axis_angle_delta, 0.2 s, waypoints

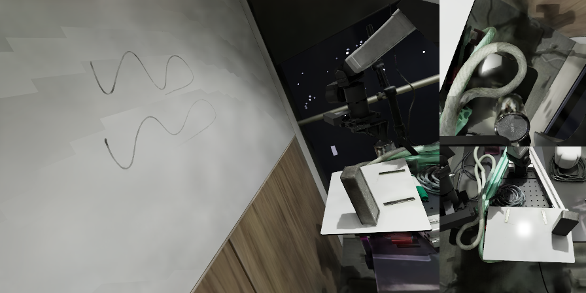R 257 -235 93, 12 -2 -99, 41 -91 7, 65. Camera 237 611 413, 60 -78 -16, -75 -49 -44

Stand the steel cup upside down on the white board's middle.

position: -0.1 -0.8 0.2; rotation: -0.91 0.14 0.40 0.9; gripper: 6.5
